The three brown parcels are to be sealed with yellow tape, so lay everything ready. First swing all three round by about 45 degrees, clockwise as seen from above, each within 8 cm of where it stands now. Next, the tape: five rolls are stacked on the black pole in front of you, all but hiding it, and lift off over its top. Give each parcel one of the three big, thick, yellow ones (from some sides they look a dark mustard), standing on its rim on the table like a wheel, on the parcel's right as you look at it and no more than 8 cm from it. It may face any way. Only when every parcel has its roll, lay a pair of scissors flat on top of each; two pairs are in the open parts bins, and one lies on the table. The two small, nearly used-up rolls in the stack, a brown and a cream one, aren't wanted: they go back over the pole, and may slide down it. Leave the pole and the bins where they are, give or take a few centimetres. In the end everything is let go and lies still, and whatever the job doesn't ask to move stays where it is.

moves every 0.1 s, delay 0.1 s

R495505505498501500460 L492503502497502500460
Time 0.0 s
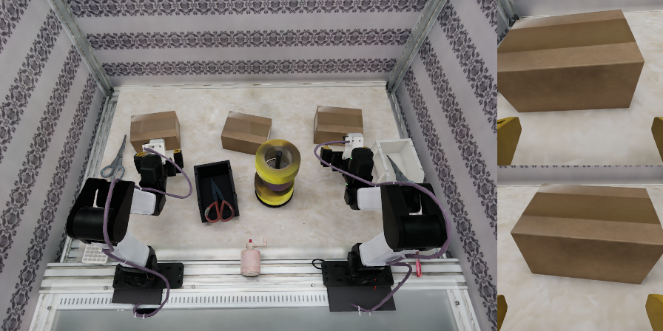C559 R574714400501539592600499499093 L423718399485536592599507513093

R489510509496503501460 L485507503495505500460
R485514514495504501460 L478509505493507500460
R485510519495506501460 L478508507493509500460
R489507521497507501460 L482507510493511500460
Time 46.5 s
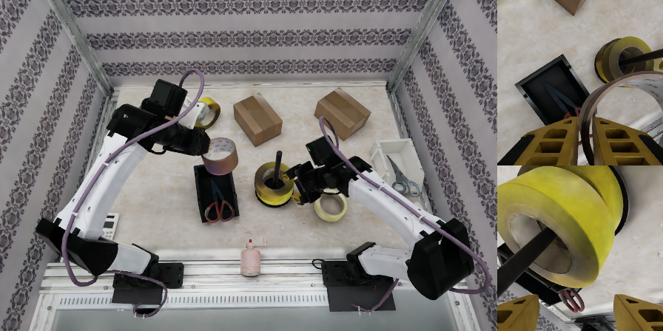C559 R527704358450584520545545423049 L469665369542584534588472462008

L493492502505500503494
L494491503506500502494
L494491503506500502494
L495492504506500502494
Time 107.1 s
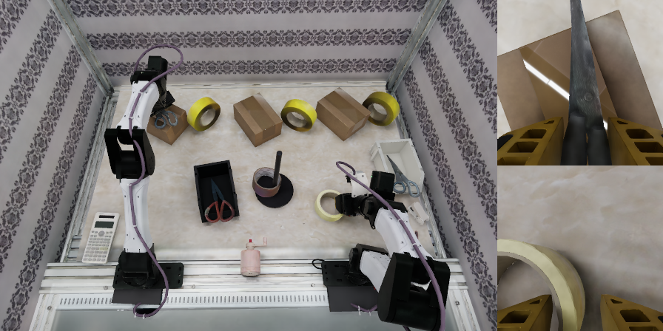C559 R574729358480584551598513517031 L416713442471589536578500562030

L501503499
L500503499
L500503499
L500503499
L500502500
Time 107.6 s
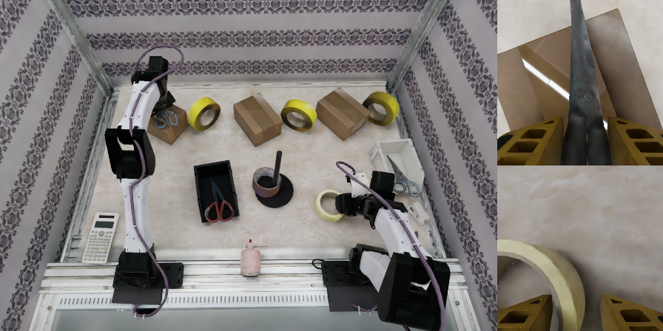C559 R574729358480584551598513517031 L416714441471589536578501562030

hold
hold
hold
hold
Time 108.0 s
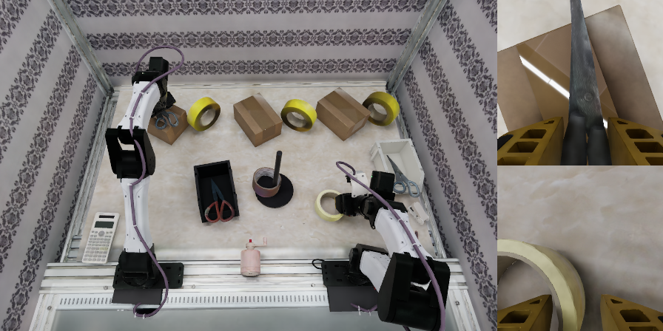C559 R574729358480584551598513517031 L416714441471589535578501562029

hold
R499501500499500500469 L500499500500500500520
R500501500499500500469 L500498500500500500520
R500501500499500500486 L500498500500500500518
R500502499499500500486
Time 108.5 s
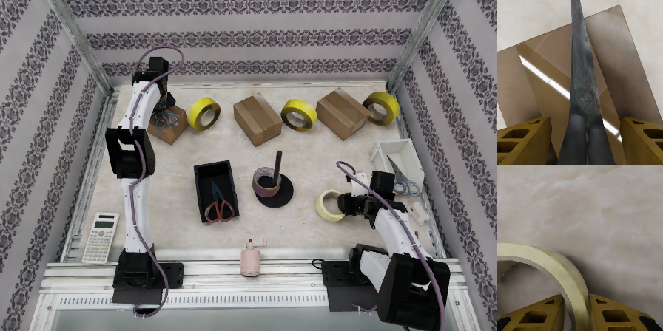C559 R574729358480584551598514517014 L416714441471589535578501562048

R500502499499500500486
hold
hold
hold
hold
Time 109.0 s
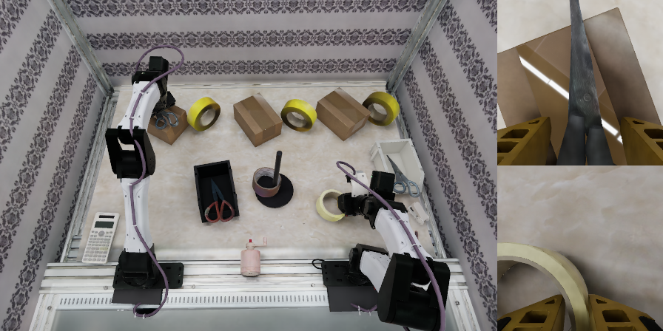C559 R574729358480584551598514517014 L416714442471589536578501562048

hold
L503491496
L505481493
L507470485
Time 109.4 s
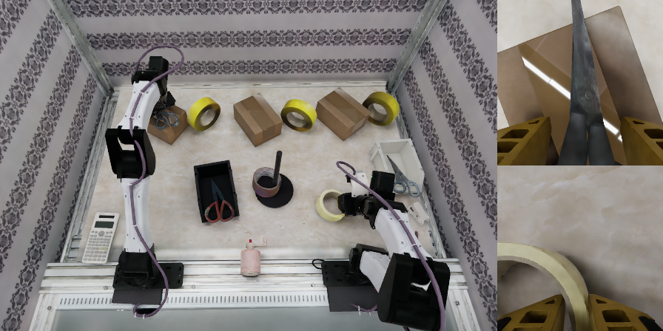C559 R574729358480584551598514517014 L416713441471589535578501562048

L508461478
L507456475
L516455471503501497500
L525462469502501495500
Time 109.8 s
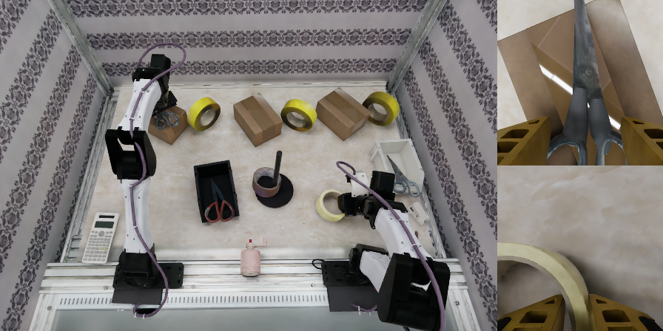C559 R574729358480584551598513517014 L419708437471590533579503562048

L534474466501502493500
L542485469500503491500
L545492470499503489500
L545493475500503487500
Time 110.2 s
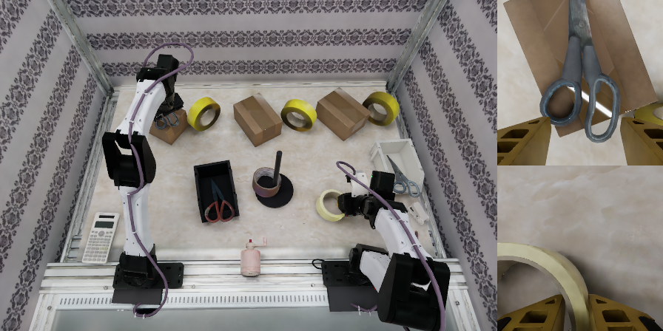C559 R574729358480584551598513517014 L428704428475591532580501559048

L533491481501502489500
L533489481502502489500
L536488480502501488500
L543489477502502487500
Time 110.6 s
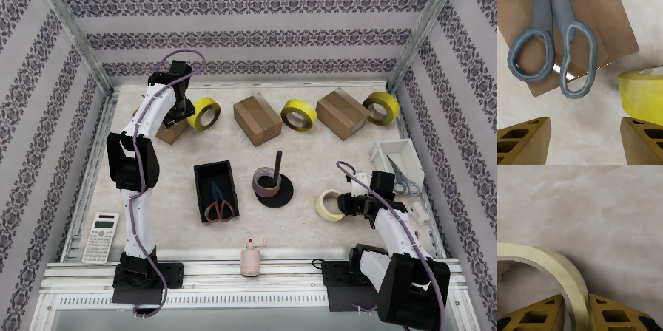C559 R574729358480584551598513517014 L439706422481594529582499557048

L536487483503502488500
L537489482502502488500
L537490482502501487500
L542491478501502487500
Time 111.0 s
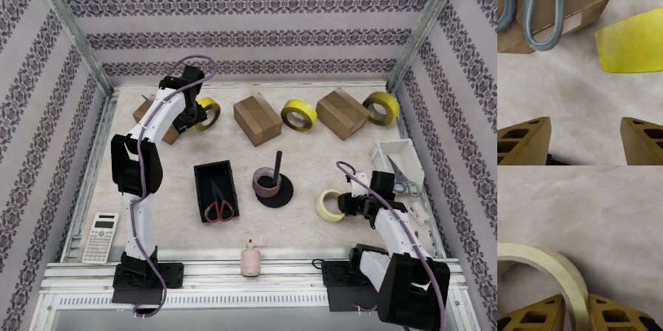C559 R574729358480584551598513517014 L450707417489596527583494555048

L536489481501502488500
L537488481501502488500
L537489480500501488500
L541491476499501487500
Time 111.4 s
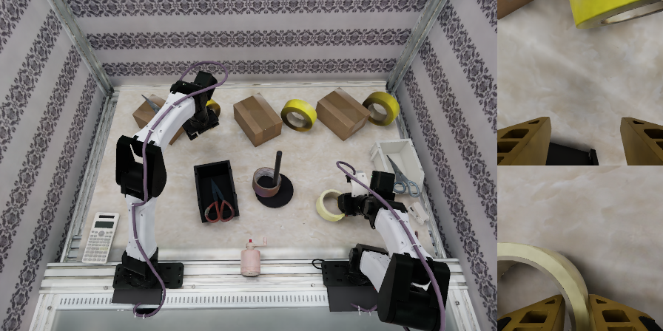C559 R574729358480584551598513517014 L460708411495597525584490553048

L535490480499501488500
L536491478499501488500
L536490478498501488500
L541492475497501488500
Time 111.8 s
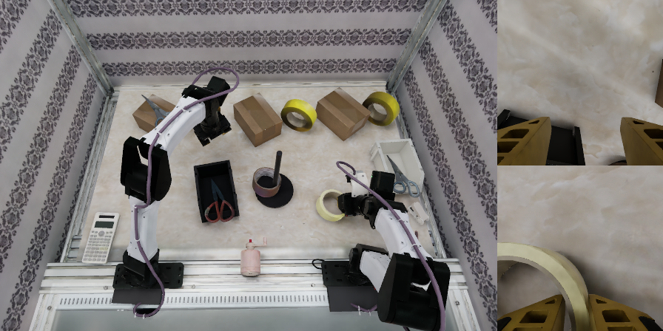C559 R574729358480584551598513517014 L471709406502598522584487552048

L535491479497502489500
L536492478496501489500
L536494478495501489500
L541496476494501489500
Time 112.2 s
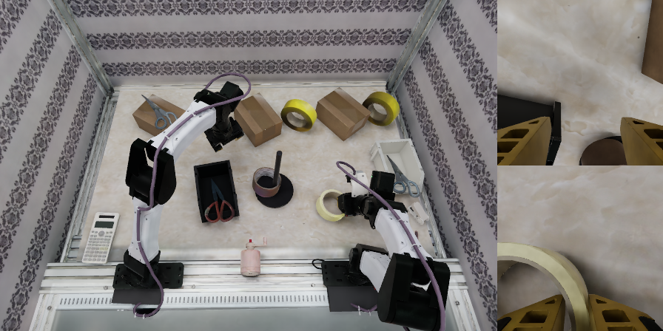C559 R574729358480584551598513517014 L482709401508598519585484550048

L535496480495501490500
L537499480494501490500
L537504479493501490500
L541508478492501490500
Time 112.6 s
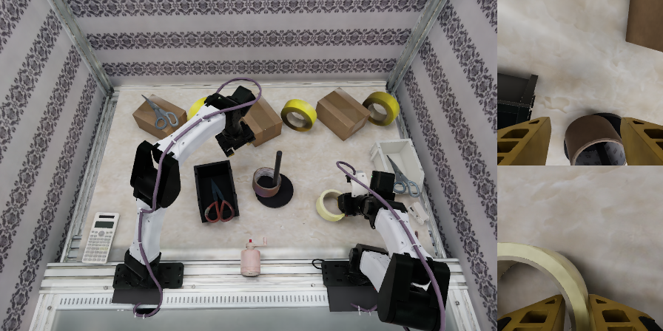C559 R574729358480584551598513517014 L492709395514598515585480549048

L533505481493501491500
L527515486494501492500
L520525492496500492500
L515523495497500493500
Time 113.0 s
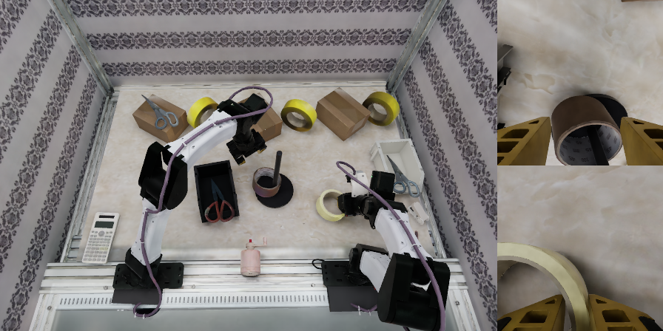C559 R574729358480584551598513517014 L501712390518598510585479549048

L509534494496500495500
L509538494497500496500
L513536491497500496500
L518531488498501496500
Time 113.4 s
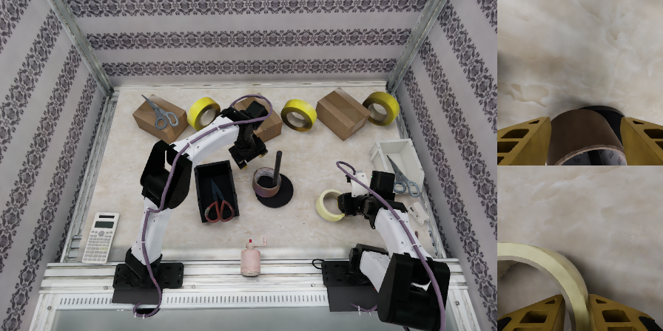C559 R574729358480584551598513517014 L502721390519598509584479550048

L523518486498501495500
L525509484499501495500
L524505484498500496500
L523505483498499497500
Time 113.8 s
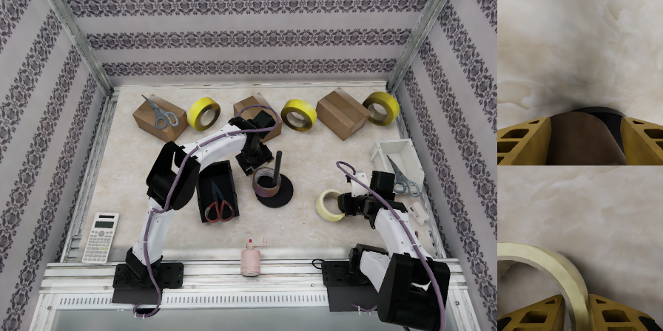C559 R574729358480584551598513517014 L508726386521597509584478549048

L519505486497499497500
L516502490498499497500
L503494501499499497500
L492488508499499497500
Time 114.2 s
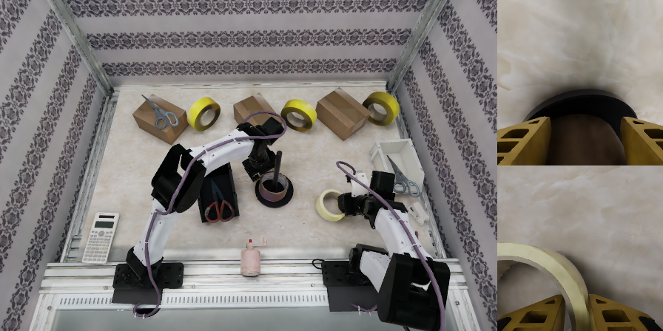C559 R574729358480584551598513517014 L512728382520598507585479549048

R500487500 L486469511499499497500
R500474500 L483451511499500497500
R495456505 L475441498500503499500
R490437515503499501490 L468438480501507501500
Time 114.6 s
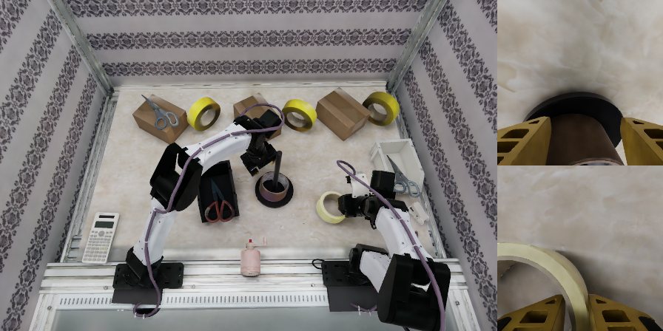C559 R574728356480586547598514516014 L510722386521597509583477550048

R486433522505498502490 L464453462501510504500
R484441520503499504490 L462467456502511505500
R483451516501500504490 L461485454502512508500
R487465511499501504490 L472495464501510507500
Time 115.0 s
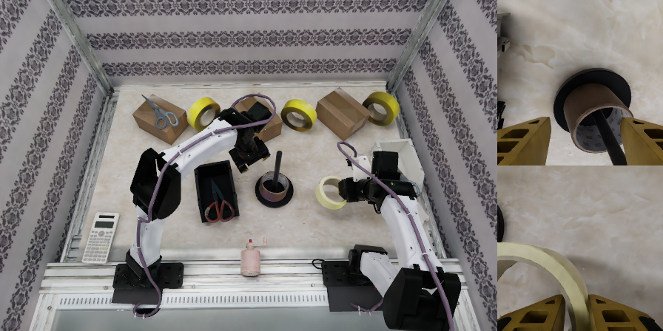C559 R570710362478585548597514520014 L501709379519598510587479545048

R488463513501501504490 L475496465502511506500
R487458515502501504490 L473494465503511505500
R483450520503500504490 L469492460505512505500
R486457518504500504490 L477489470505510503500
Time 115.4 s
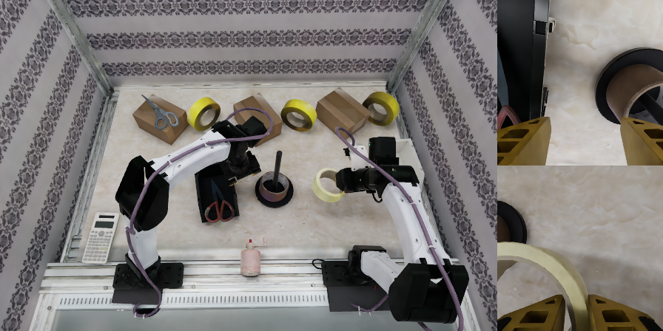C559 R566701365476586544596517520014 L493711368510599508592487537048

R487458517503501504490 L479490471506510503500
R486459515502501504490 L476494470506510504500
R482452518502500504490 L469497462505511505500
R485458516504500504490 L476494471505510503500
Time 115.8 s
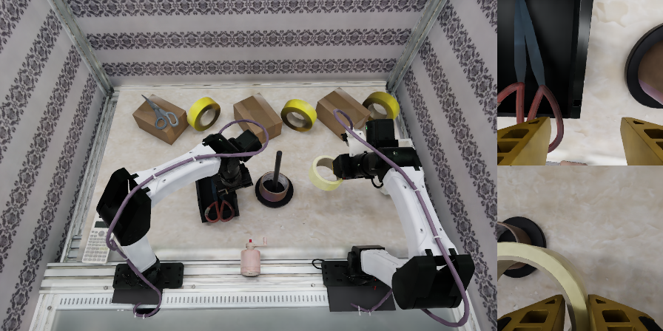C559 R562691369473586543596519521014 L486710358506599511596491528048

R482460513503500504490 L477494472505510503500
R477462510502500505490 L474497469505510505500
R471456512502500505490 L468500461505511506500
R478462511503501505490 L473498470504509505500
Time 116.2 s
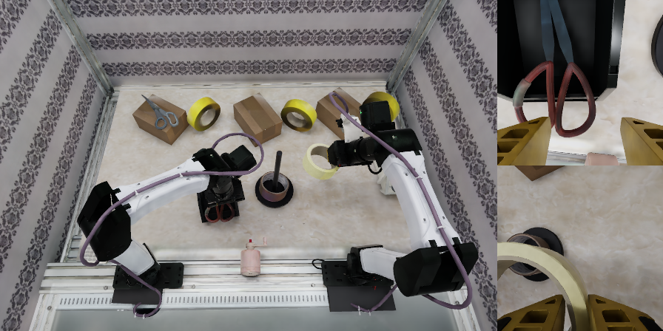C559 R555681372471586542595521522014 L480709349503599515598494519048

R475466507503501505490 L480497482503505503500
R471470504502501505490 L486499492501503503500
R463468504502500505490 L487502493500502503500
R471470506503502505490 L488502493499502502500
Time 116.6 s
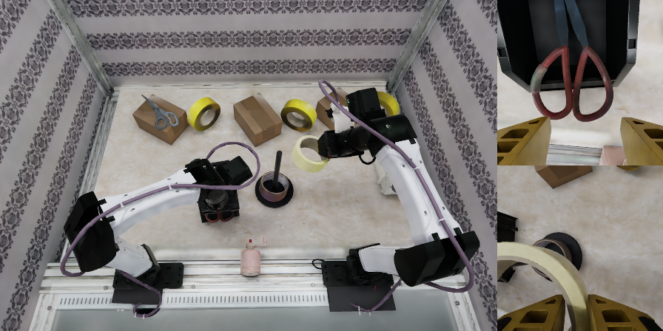C559 R547673373468586540594524524014 L478708345502598519599495514048

R475473506504503505490 L488502492499502502500
R479477505503503505490 L488502492499502502500
R479477505504502505490 L490501494
R480478506504502505490 L494499496
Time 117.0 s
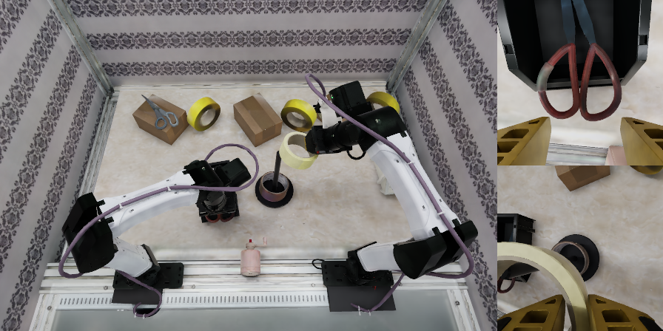C559 R538669373466586539593526524014 L476708343501598518599497513048

R483479506505502504490 L497499498
R485480506505502504490
R487480507505502504490
R488480507505502504490
